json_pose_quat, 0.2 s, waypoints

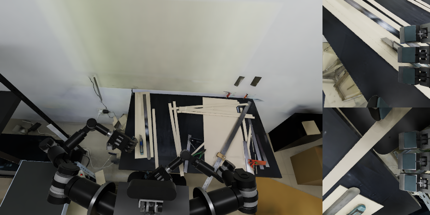R 146 1 21, 50 9 -86, 10 -99 -5, 39, tips -111 -64 132, -106 -109 131, -83 -128 131, -59 -146 124. L 359 258 86, 49 7 -87, 16 -99 2, 43, tips -110 65 132, -108 113 133, -85 132 132, -62 152 125. Camera -87 -24 1340, 54 1 -84, 5 -100 2
{"right": {"position": [0.146, 0.001, 0.021], "rotation": [0.037, -0.963, -0.042, -0.262], "gripper": 0.039, "thumb": [-0.111, -0.064, 0.132], "index": [-0.106, -0.109, 0.131], "middle": [-0.083, -0.128, 0.131], "ring": [-0.059, -0.146, 0.124]}, "left": {"position": [0.359, 0.258, 0.086], "rotation": [0.013, -0.963, -0.080, -0.257], "gripper": 0.043, "thumb": [-0.110, 0.065, 0.132], "index": [-0.108, 0.113, 0.133], "middle": [-0.085, 0.132, 0.132], "ring": [-0.062, 0.152, 0.125]}}

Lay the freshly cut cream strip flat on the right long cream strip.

{"right": {"position": [0.151, 0.001, 0.022], "rotation": [0.038, -0.964, -0.042, -0.260], "thumb": [-0.111, -0.065, 0.131], "index": [-0.106, -0.108, 0.131]}, "left": {"position": [0.360, 0.258, 0.086], "gripper": 0.042, "thumb": [-0.110, 0.065, 0.131], "middle": [-0.085, 0.133, 0.132], "ring": [-0.063, 0.152, 0.125]}}
